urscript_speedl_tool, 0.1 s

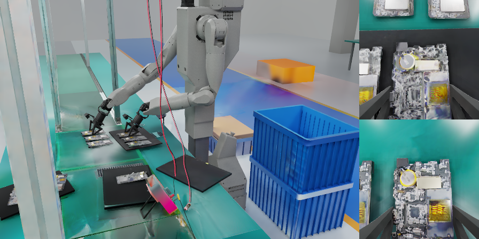R -607 860 2104, -50 83 -26, -46 0 89, 71. L -353 858 2067, -58 75 -31, -47 1 88, 72. Base. Camera 895, 0 34 94, 100 0 0

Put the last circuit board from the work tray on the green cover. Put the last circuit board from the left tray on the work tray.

speedl(in_tool([0.000, -0.011, 0.000, 0.00, 0.00, 0.00]), a=5) # right
rq_move(73) # right
speedl(in_tool([0.000, 0.000, 0.000, 0.00, 0.00, 0.00]), a=5) # left
rq_move(72) # left
set_base([0.000, 0.000, 0.00])
